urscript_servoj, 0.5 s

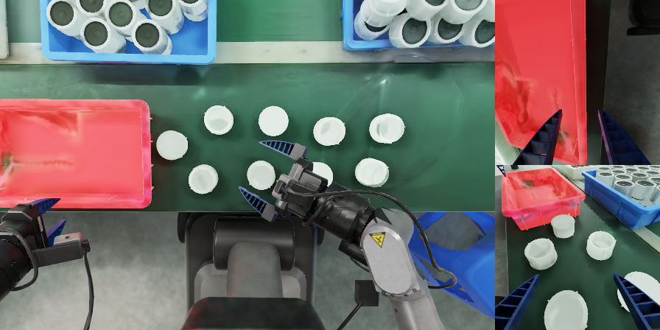R joints 20 -20 18 -115 113 -49 15, 233 -10 79, 37 79 -48, 91 -42 0, 102. L joints 50 44 24 -138 -130 -66 -2, 142 408 107, 27 0 -96, -96 0 -27, 49. Camera 299 5 732, -9 0 -100, 0 -100 0
servoj([0.3428, -0.3500, 0.3214, -2.0061, 1.9741, -0.8595, 0.2576]) # right
rq_move(0) # right
servoj([0.8806, 0.7658, 0.4258, -2.4072, -2.2618, -1.1561, -0.0397]) # left
rq_move(133) # left

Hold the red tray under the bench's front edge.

servoj([0.3102, -0.3540, 0.3850, -1.9705, 2.0009, -0.8546, 0.2542]) # right
servoj([0.8552, 0.7567, 0.3793, -2.3712, -2.2970, -1.1307, -0.0281]) # left
rq_move(135) # left
